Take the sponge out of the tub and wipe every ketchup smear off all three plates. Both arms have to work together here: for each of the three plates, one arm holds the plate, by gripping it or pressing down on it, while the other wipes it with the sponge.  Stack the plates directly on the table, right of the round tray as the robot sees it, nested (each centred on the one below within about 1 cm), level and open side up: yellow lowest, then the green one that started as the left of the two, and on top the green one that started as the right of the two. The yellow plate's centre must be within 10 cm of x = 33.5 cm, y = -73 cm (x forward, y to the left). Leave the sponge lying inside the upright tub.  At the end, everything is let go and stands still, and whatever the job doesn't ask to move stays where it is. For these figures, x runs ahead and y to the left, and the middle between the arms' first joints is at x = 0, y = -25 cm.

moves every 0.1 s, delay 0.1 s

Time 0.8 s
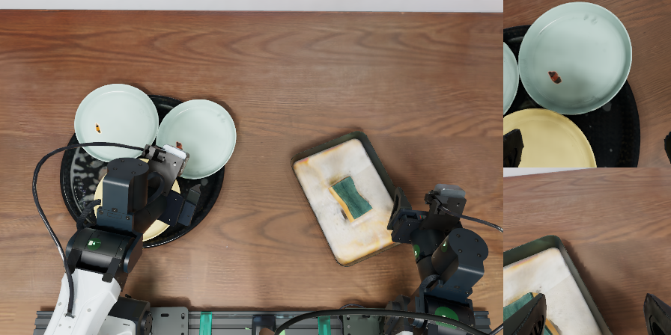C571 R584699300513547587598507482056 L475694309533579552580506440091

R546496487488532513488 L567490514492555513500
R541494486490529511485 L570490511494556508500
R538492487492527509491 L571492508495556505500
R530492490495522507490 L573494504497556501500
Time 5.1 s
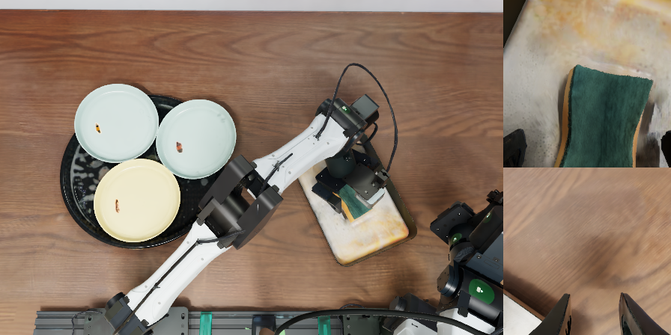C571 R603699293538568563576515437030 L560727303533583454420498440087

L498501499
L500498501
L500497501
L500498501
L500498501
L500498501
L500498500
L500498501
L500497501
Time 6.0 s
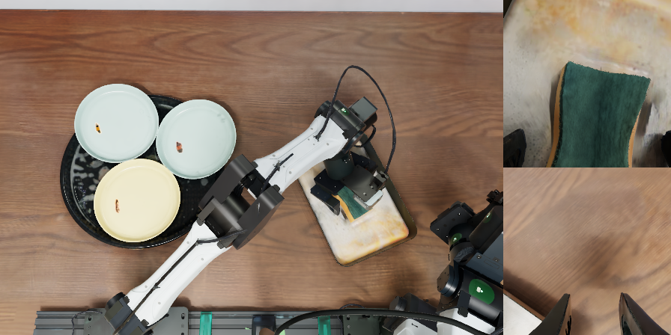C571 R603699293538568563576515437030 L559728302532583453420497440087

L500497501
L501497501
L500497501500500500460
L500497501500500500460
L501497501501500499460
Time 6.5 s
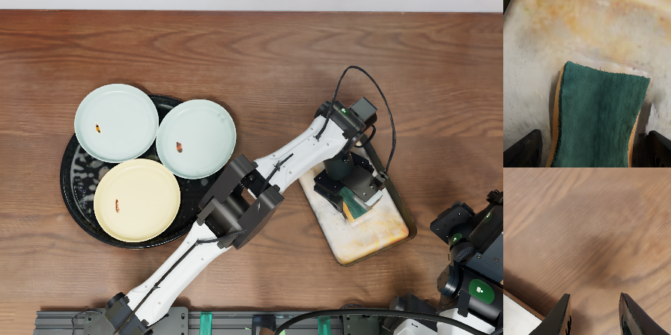C571 R603699293538568563576515437030 L559728302532583453420497440048

L502497502501500499460
L500497501500500500460
L501497501500500500460
L502497502501500499460
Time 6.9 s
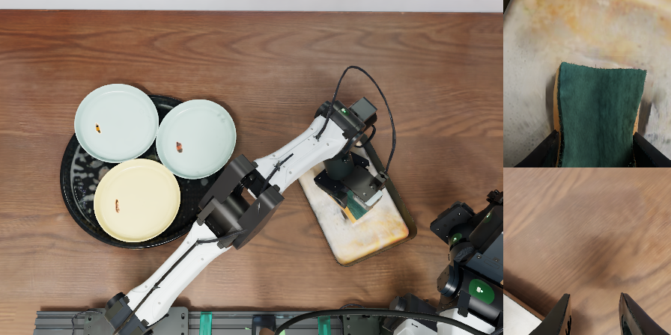C571 R603699293538568563576515437030 L560728302532583454420497440041

L502481502502500498490
L502465503503500497490
L494451500502499498490
L487441498502499497490
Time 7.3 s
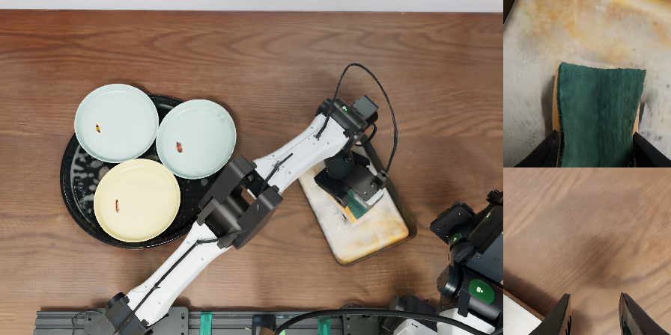C571 R603699293538568563576515437030 L558723302531583453420496440041

L475434497503498496490
L464436495503496496490
R487499503502497503500 L444456498499492501490
R475498506505493506500 L428476505495488504490
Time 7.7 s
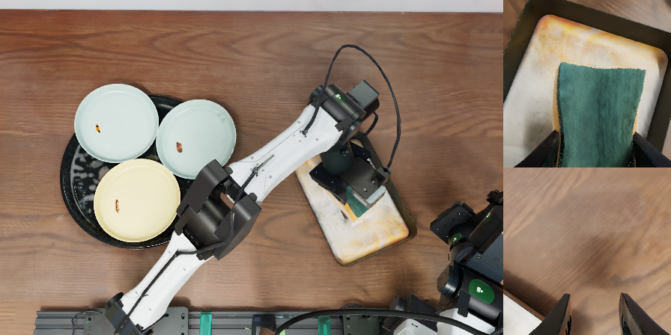C571 R602700292537568563577515438030 L550701298535583457421501438041

R455497511505485509500 L419493509493485506490
R442499514504479511500 L417500509492483506490
R428503516496474514500 L419499506494482503490
R423504516490472515500 L421496505496481502490
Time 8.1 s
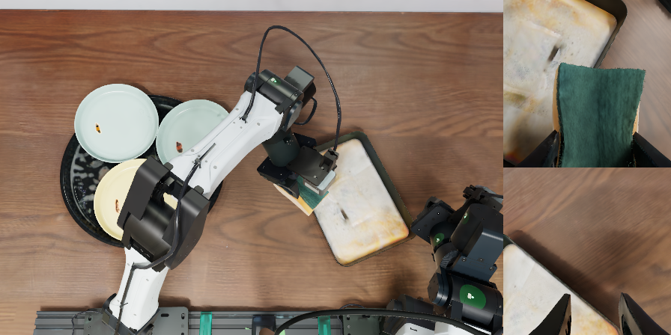C571 R584699296516569570587523457030 L523699301537582456435489425041

R421504515483474515500 L422495505499479500490
R420504512480476514500 L422496506500478499490
R420503510479479511500 L422499504501476499490
R420502508479480509500 L422500503501475499490
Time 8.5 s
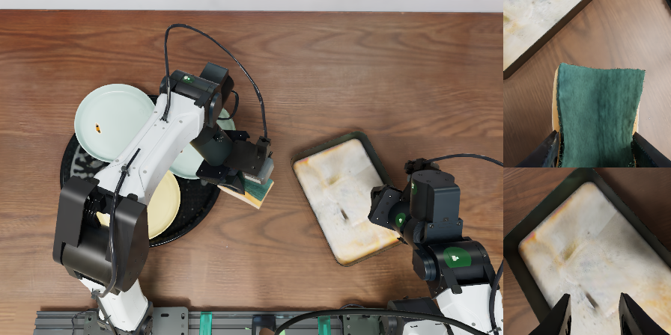C571 R557700300486583553594528481030 L497696304548582468457489410041

R420503504480483507500 L423502500502473499490
R420504501481486506500 L423503499503471499490
R419504499482488505500 L423504496503470500490
R419506497482490504500 L424505495502469500490
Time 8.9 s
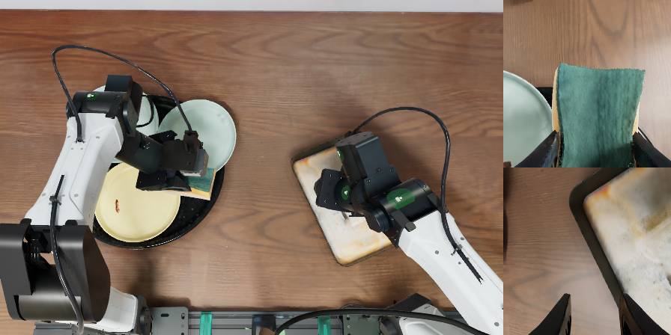C571 R531700302474592529596529495030 L471695305556582489490493401041

R419506496484492503500 L424507492502469500490
R420506496486494503500 L424509491502468500490
R420507496488495503500 L426507493502470500490
R420508496489496503500 L428505495502472501490
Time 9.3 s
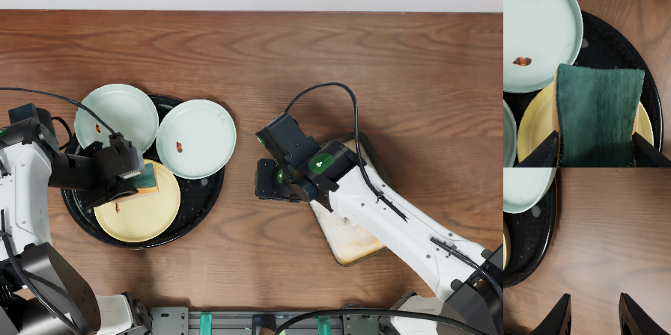C571 R503701302469594513595531501030 L444696305555583514529497404041

R421509496491497503500 L445507495500479500490
R421510496492497503500 L459509494500485499490
R431522498493499502500 L477509497499493499490
R440535501493500500500 L487507500499497499490
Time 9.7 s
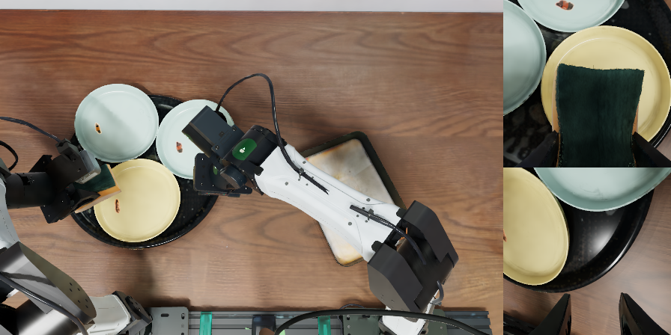C571 R476703303465594505594534505030 L430697303550583525547498412041

R465542501493501498500 L494505501
R483541499494502497500 L494504501
R495526497496501498500 L495504501
R496512497 L495504501
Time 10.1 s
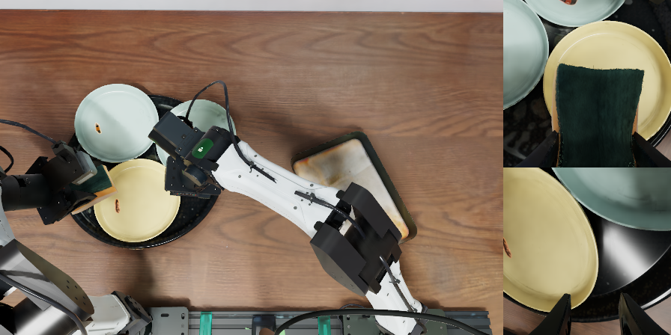C571 R468714304468595501595532502030 L429697303550583525547498412041

R497507496 L496504501
R497507496 L497502501
R497507496 L498500501
R497507497
